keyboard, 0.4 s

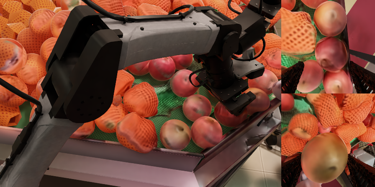R 299 352 533, 3 94 33, 62 -27 73, 86. L 206 468 352, 36 93 3, 41 -13 -90, 94. Camera 548, -3 78 63, 100 3 0

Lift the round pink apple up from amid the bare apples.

R> x10 L> a26 r24 w6 i1 q17 j1
